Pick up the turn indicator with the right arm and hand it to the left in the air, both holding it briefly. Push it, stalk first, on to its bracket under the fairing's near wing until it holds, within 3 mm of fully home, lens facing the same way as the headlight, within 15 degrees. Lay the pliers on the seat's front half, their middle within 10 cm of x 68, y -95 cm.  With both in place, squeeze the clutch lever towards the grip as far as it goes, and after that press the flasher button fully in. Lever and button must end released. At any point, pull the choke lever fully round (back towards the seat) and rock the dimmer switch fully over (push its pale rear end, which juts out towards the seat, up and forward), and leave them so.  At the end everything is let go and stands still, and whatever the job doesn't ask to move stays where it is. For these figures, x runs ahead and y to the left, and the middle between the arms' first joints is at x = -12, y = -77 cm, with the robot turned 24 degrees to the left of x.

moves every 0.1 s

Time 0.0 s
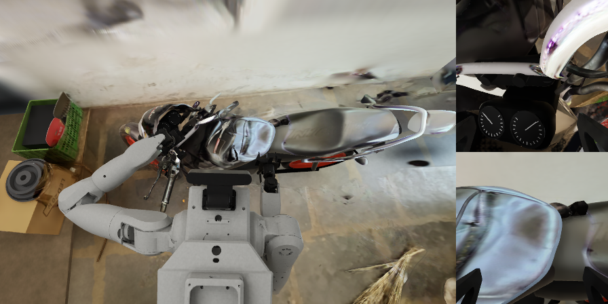C571 R559817360504535593600500496089e547806202 L432788362498596528425517437089e348754283

R504498510497493497478
R511495520494487494478
R519490528494484490489
R523487530495484489500
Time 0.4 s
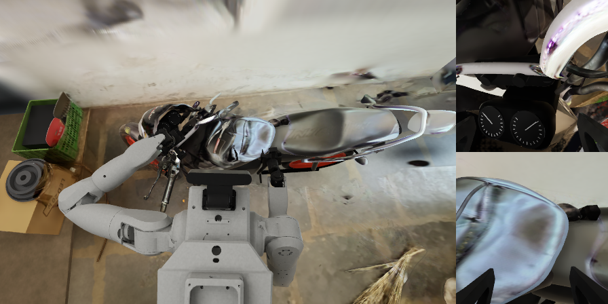C571 R562817366491543590599494513066e561808209 L432788362498596528425517437089e348754283

R517489529494482491500
R518491529493482490500e573493546
R521489531493482489500e576487551
R522489533493480489500e578481554
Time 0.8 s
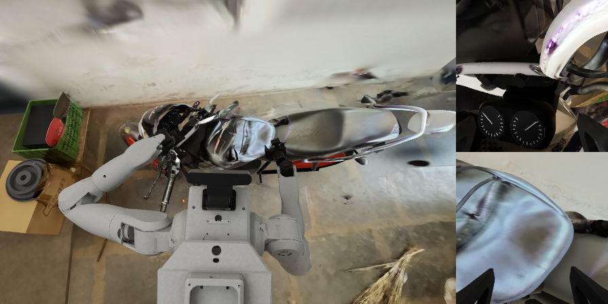C571 R565815374476551582593489534066e583807222 L432788362498596528425517437089e348754283

R522490535492479489500e578474559
R523492536492478488500e578467563
R526492537491478487500e576461566
R528492539491477487500e573455569
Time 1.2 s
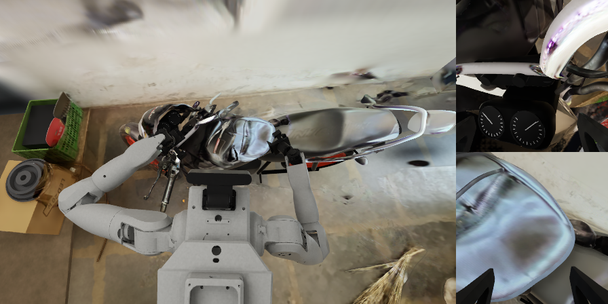C571 R568815382463561570582486555066e603800237 L432788362498596528425517437089e348754283

R530492540491476487500e568451572
R532492542491476486500e560448574
R534492543491476486500e551448574
R533493541492477487500e539453570
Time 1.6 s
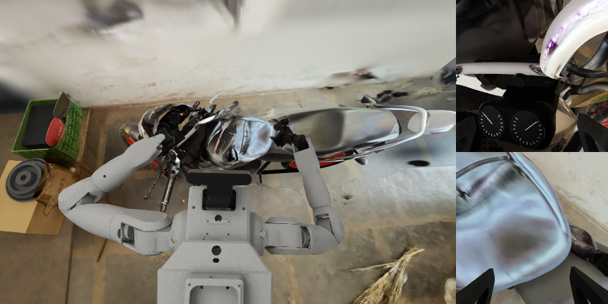C571 R571816390454570555566485574066e617790254 L432788362498596528425517437089e348754283

R531494535494481488500e529461558
R530495534494482489500e522464555
R528493529495486490500e516470546
R526494529496486491500e510474545
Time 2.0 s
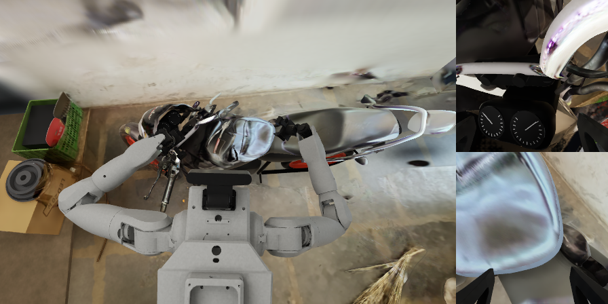C571 R576817397452578541550487585066e623782268 L432788362498596528425517437089e348754283

R522494525497489492500e506479537
R520495526497489493500e501482538
R516494522498491494500
R514495523498491495500
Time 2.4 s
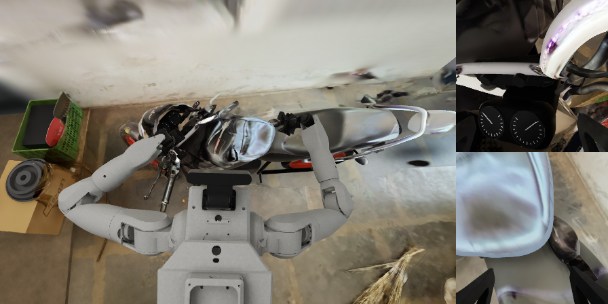C571 R582818403453584528535489593066e624776281 L432788362498596528425517437089e348754283

R510495518499493496500
R511498521498492495500
R506499515498492496500
R508501520498491496500
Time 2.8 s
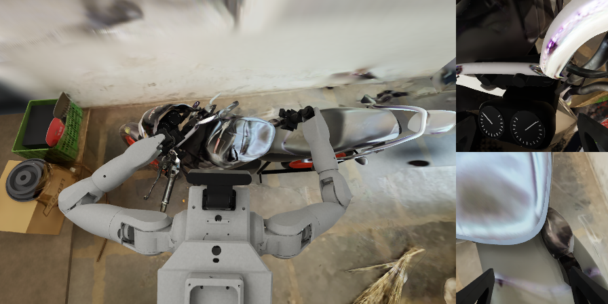C571 R586820408455587518523492597066e621773291 L432788362498596528425517437089e348754283

R507497517499493497500
R510500523497490495500
R512503525495486494500
R513505530495485493500
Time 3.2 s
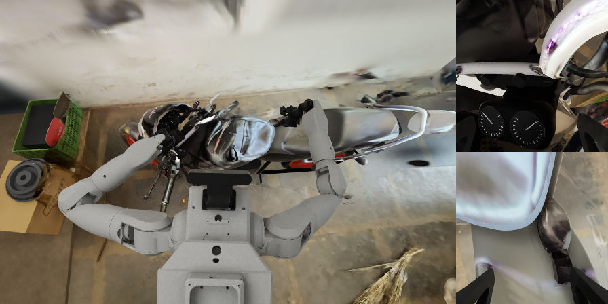C571 R590823413458591505508498600066e616770302 L432788362498596528425517437089e348754283

R510501530496486494500e472482546
R507498527497488495500e475481541
R505495518499493497500
R504495514500495498500
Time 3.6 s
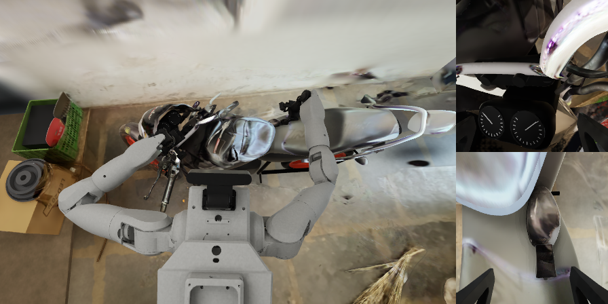C571 R592824420464593495494503600066e608765315 L432788362498596528425517437089e348754283

R504500510499495498500
R507503509498496497500
R502500510499496498500
R500499510500495498500e491487515
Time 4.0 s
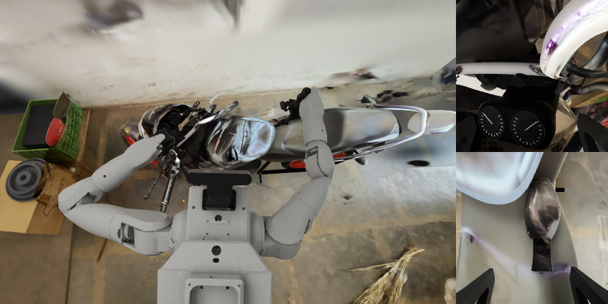C571 R594826423467594489487507599066e603762321 L432788362498596528425517437089e348754283

R502499510499495498500e491486515
R505497511500496498500
R503494510
R500496505
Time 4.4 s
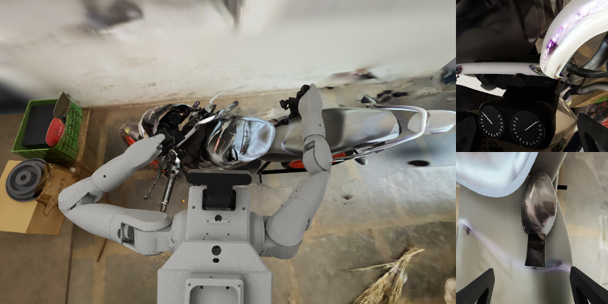C571 R595825425469594487483508598066e600758326 L432788362498596528425517437089e348754283

hold
hold
hold
R503514501501501500500
R506527500502501500500
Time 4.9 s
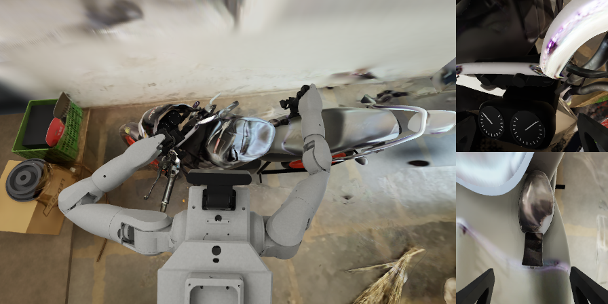C571 R596827426469595489483506598066e599759326 L432788362498596528425517437089e348754283

R505536498502502500500
R504538496502502499500
R501536497
R499531498502500500500
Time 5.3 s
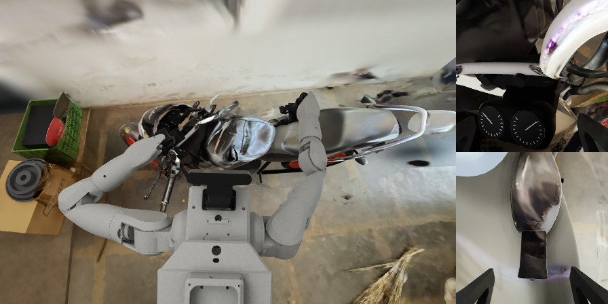C571 R598840425470595492485504599066e596762326 L432788362498596528425517437089e348754283

R497521500
R496517499
R497516499
R496514500
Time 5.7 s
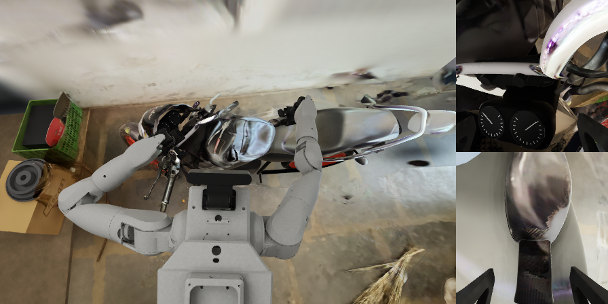C571 R597849425470595493485502599066e592764327 L432788362498596528425517437089e348754283

R497508501
R497506501
R498504502e498501501
R498505502
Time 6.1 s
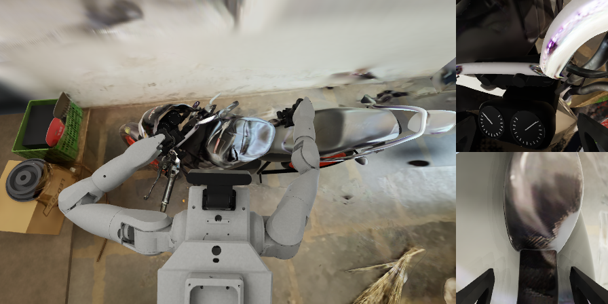C571 R597853424471595492485503599066e589764328 L432788362498596528425517437089e348754283

R497503503
R496503503e496501501
R496503503e496501501
R497502503
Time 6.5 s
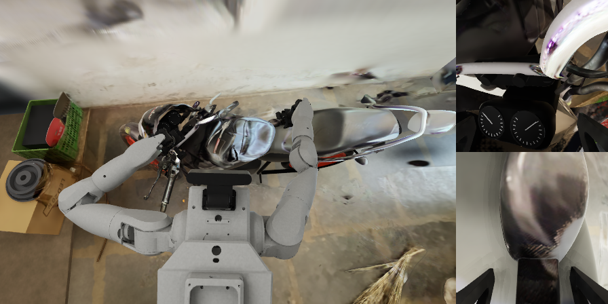C571 R596855424470595493485503599066e587764330 L432788362498596528425517437089e348754283

R498499503
R498497503e502502498
R500497503
R500499502
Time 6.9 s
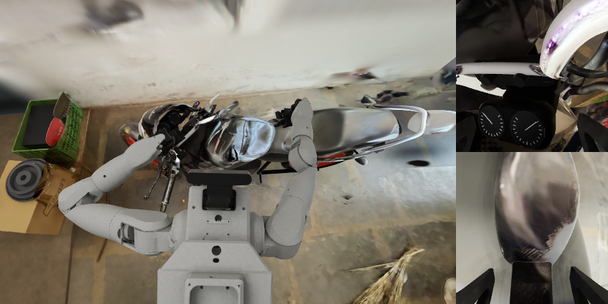C571 R595854425470595493485502599066e586764330 L432788362498596528425517437089e348754283

Re503502497
Re504502497
R500497503e504502497
R501496503e504502497
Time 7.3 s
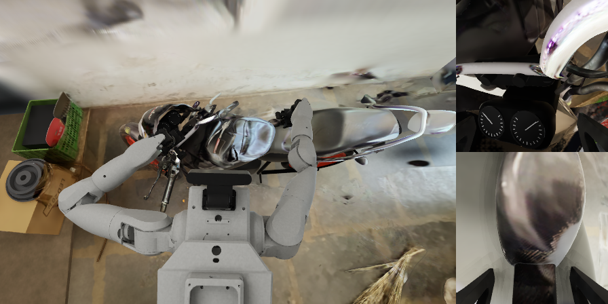C571 R595855425470595493485502599066e586764330 L432788362498596528425517437089e348754283

Re504503496
R501501499e503504496
R500502498e503504496
Re503504496
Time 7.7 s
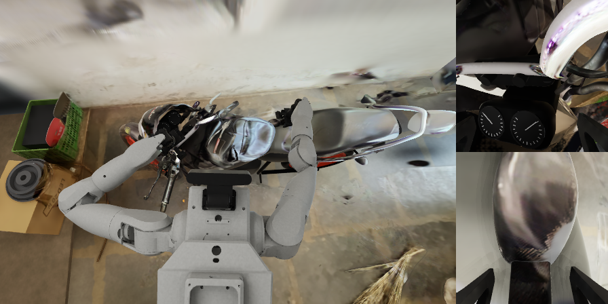C571 R595854425470595494485502599066e586764330 L432788362498596528425517437089e348754283

hold
R502502498
R501502498
R500501499e503503497
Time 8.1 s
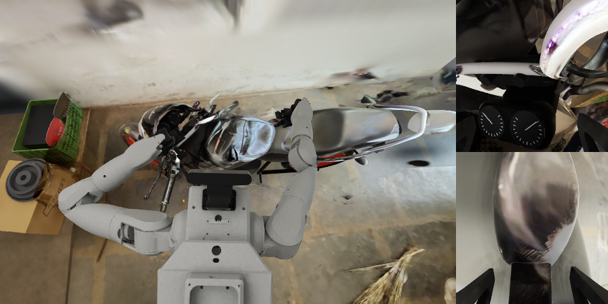C571 R595854425470595494485502599066e586764330 L432788362498596528425517437089e348754283

hold
hold
hold
R501499501500501500460
R501499501500501500460
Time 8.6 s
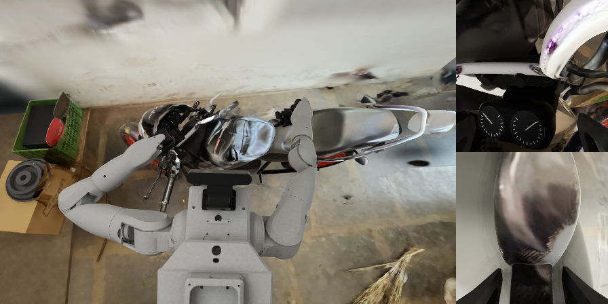C571 R595854425470595493485502599043e586764330 L432788362498596528425517437089e348754283

R500499501501500500460e504501498
R499500500501500500467e504501497
R501500500500500500468
R501501500500500500468
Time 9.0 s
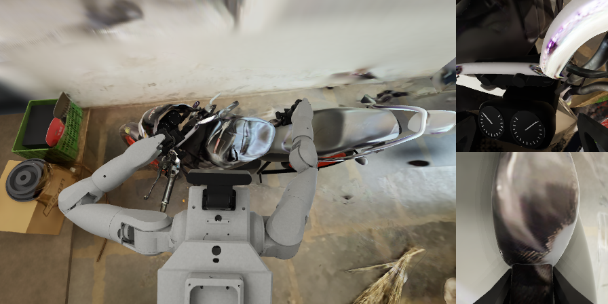C571 R596855424470595494486502599032e587764329 L432788362498596528425517437089e348754283

hold
R497499501
R498499501
hold
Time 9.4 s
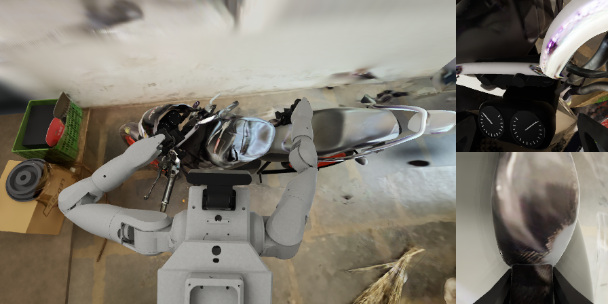C571 R595854425470595494484502599032e587764330 L432788362498596528425517437089e348754283

hold
hold
hold
R504486502 L502494499501501498483
R509473504 L504488498502502495483
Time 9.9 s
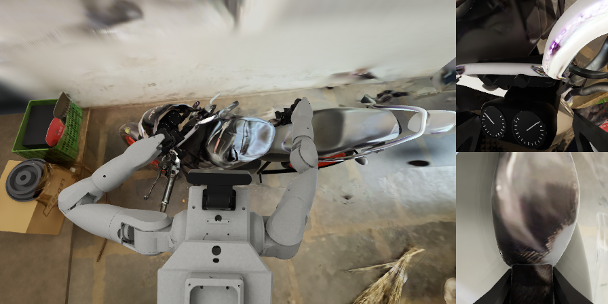C571 R595852425470595493484502599032e589764329 L433786362501596529425520437076e347753282

R515464505 L505485498502503494492
R518461507 L503486497502503495500e489479494
R516460507 L504487496502502495500e489478494
R512460507 L501484497503502496500
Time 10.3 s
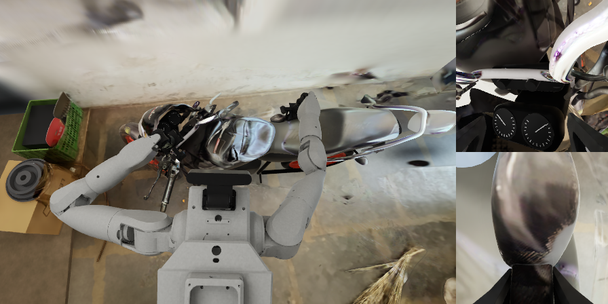C571 R600839426470595493485502599032e597760327 L436782360510595530424527441071e344747280

R508460504 L502481501504502495500
R505459501 L504485497502503495500
R502460497500500501490 L504486496502503495500
R499461494 L504486497502503495500
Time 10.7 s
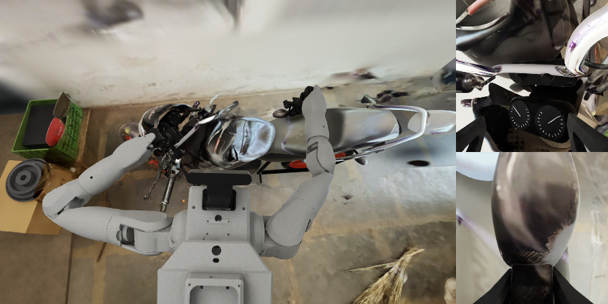C571 R600824426469595493485502599032e604757323 L438774360519592534425536445071e341742278

R493464491499500501490 L504487496502503494500
R488468487499499502490 L507488496503503494500
R484474483 L507490494502503494500
R482478480498499502490e524492484 L509490494502503493500
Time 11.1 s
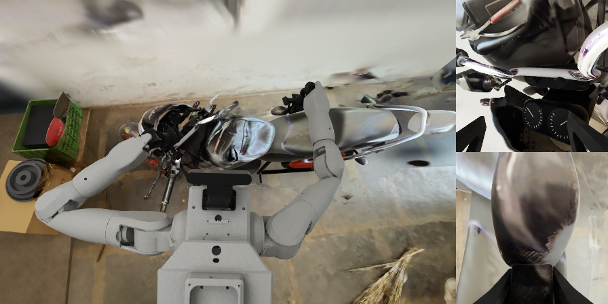C571 R595812423467594493484502599032e611756319 L440770359528589536426544449071e339737275

R479481478498499502490e523490485 L508490495503503494500
R481480480499499501490 L508490495503503494500
R478477482500499502490 L509491494502504493500
R477482479499499502490 L509492494502504494500
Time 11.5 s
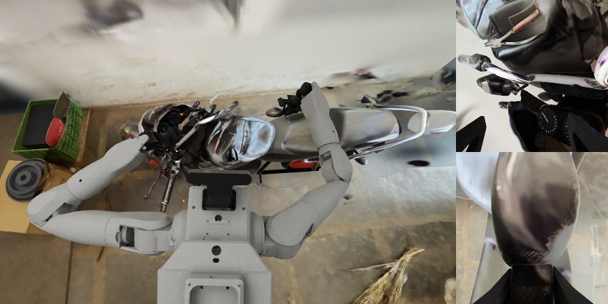C571 R584803415464593491483503598032e619753313 L445765358540583539430555455071e337731271

R475487476498499502490 L509493495502503494500
R475487476498499502490e515489490 L511493494502503493500
R476485478498498503490e515486492 L511494494502503493500
R478479481 L510495494503503494500
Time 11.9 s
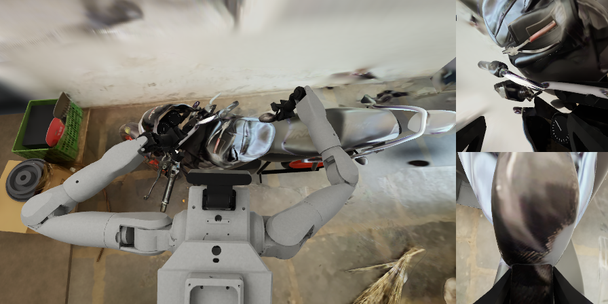C571 R573800405462591486480506598032e624751308 L450761356550577540435564460071e336727269

R477475484500500502490 L511495494503504494500
R475479481500499503490 L512496493502504494500
R474484479499499502490 L513496494502503493500
R474485478499499502490e509488496 L514497494502503493500
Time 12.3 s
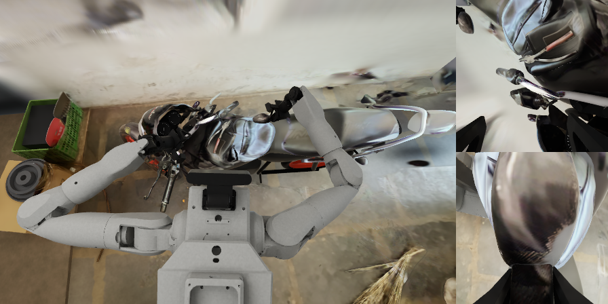C571 R562792398459590486480506598032e627749306 L455759355560569541440572466071e335725267

R474486478498499502490e509487497 L513498493502504493500
R477483480499499502490 L514498494503504493500
R476479482500499503490 L514500493502503494500
R474483479500498503490 L515501493502503494500
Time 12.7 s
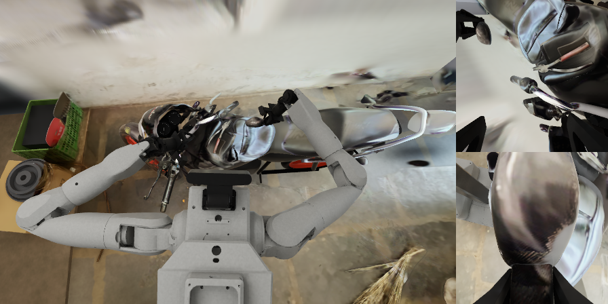C571 R552787390456588484478507597032e629746305 L460757353568562540446579471071e335725266

R473487477499498502490 L516500493503504493500
R473487477499499502490e504491499 L516501493502504493500
R474489477498499502490e504491500 L516501493502504493500
R476487478499499502490 L517500493503504492500
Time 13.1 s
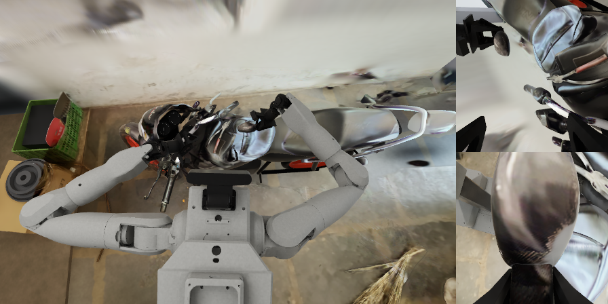C571 R541783381454587481476508597032e630745305 L466757351576552539453585477071e336728267

R474483480500499503490 L516500493503504493500
R473486477499499503490 L516501493502503493500
R473490476498499502490 L517499494502503492500
R472491476499498503490 L517500492502504492500
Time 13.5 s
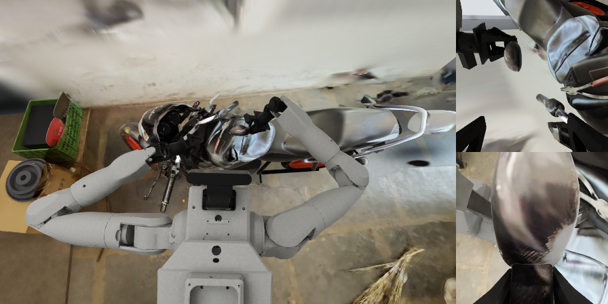C571 R532778374452585481476508597032e630745305 L471756349581544538460590481071e337732267

R471491475499498503490 L517500493503504493500
R470491474498498503490e497499505 L516500493503504493500
R472491476498498502490e496498506 L511500495501503495500
R478491481499498502490 L504501497
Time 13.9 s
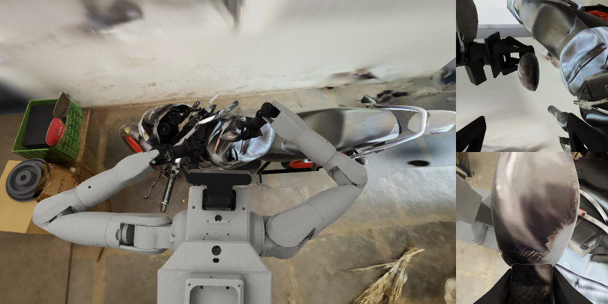C571 R520776364449583477473510596032e629745306 L477756346587535535468594486071e338738268

R481490487
R489494492
R490497492
R490497492499500501490
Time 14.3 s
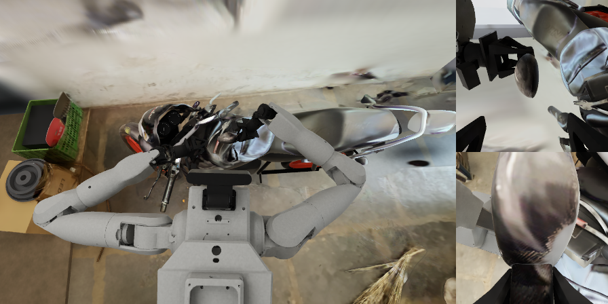C571 R516773361448583478473509596032e628746307 L477756346587535535468594486071e338739268

R489496491
R491496492
R492497493499499501490
R493497493
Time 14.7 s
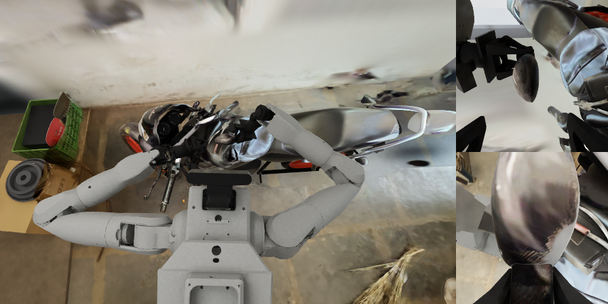C571 R513772359448582477473509596032e627746308 L477756346587535535468594486071e338739268

R492498494e500496503
R492498493e500495503
R496497496
R498495499
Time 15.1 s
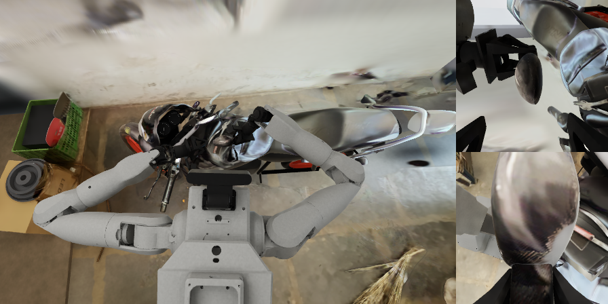C571 R511772357448582476472510596032e627746308 L477756346587535535468594486071e338739268

R499497500
R499498500
R499498500
R499498500
hold
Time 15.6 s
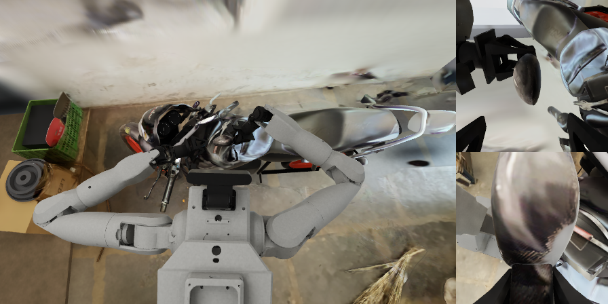C571 R511772357447582476472510596032e627745308 L477756346587535535468594486071e339739268

hold
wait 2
L511505506
L521510511500500499500
L530511515500500497500e527560521
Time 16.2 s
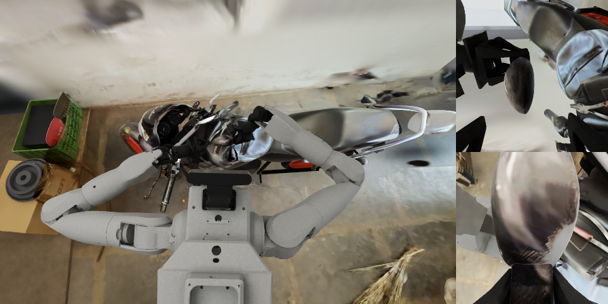C571 R511772357447582476472510596032e627745309 L481760347587536534467593485071e342747270

L533508516501500496500e531559524
L522503512501499497500e521537516
L520502511e520531515
L518504511
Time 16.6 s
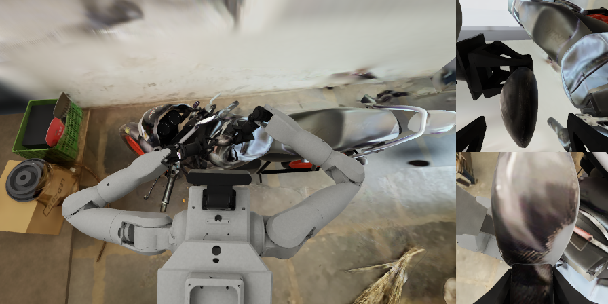C571 R511772357447582476472510596032e627745309 L489762350588534534469594485071e350762276

L517503511
L512501506
L509500506
L507502506
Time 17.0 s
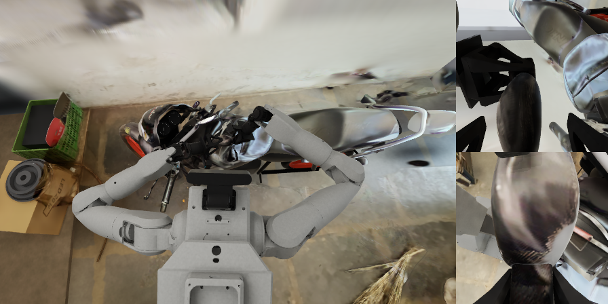C571 R511772357447582476472510596032e627745309 L494764352588534534470594486071e355768279

L508502507
L508501505
L507501505
L507501505
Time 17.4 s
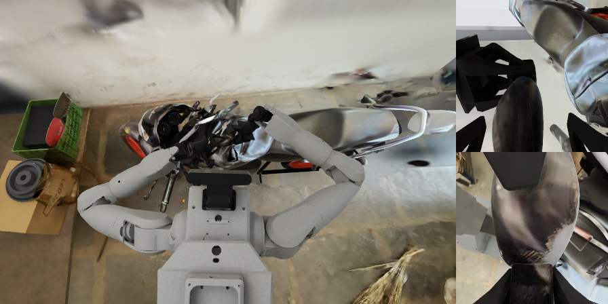C571 R511772357447582476472510596032e627745309 L497765354588533534470594486071e358771281

L507502505
L505501505
L502499503
L500499502
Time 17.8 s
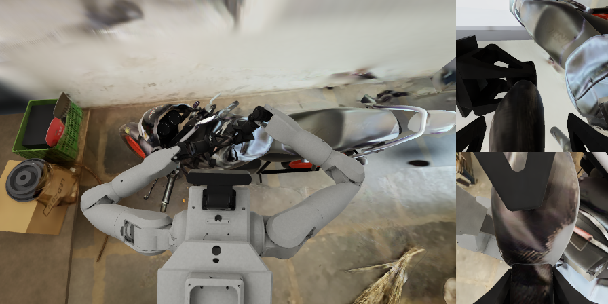C571 R511772357447582476472510596032e627745309 L499765354588533534470594486071e359773282

L500499502
L500499502
hold
hold
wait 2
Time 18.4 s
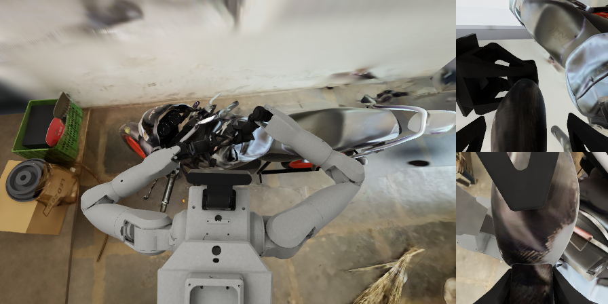C571 R511772357447582476472510596032e627745309 L499765355588533535470594486071e359773282

L500500500500500499460
L500501500500500500460
L500501500500500500460
L499502500500500501460
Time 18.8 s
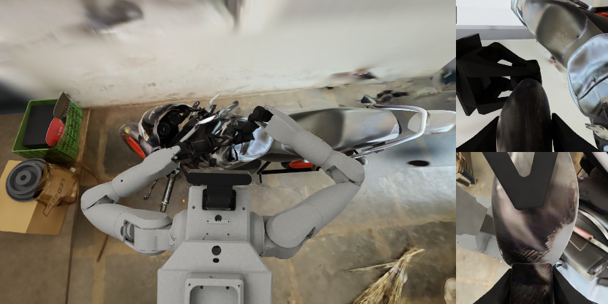C571 R511772357447582476472510596032e627745309 L499764355588532535471595486043e360773282

L499503500500500501460
L499502500500500501460
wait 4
R500500500500500501530
R500500499500499501530
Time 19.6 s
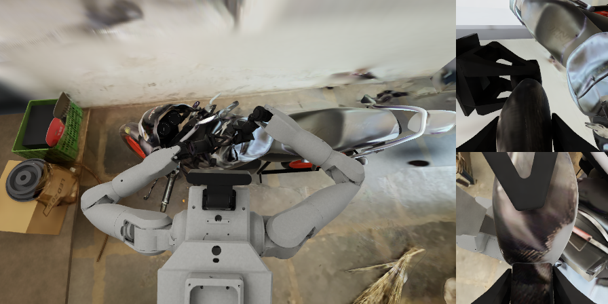C571 R511771358447581477472509596045e627745309 L498765355587534535469594486043e360773283

R501500499500500500526
R501503500500500499507 L502493500501501497490
R501503499 L502495499
L501497500
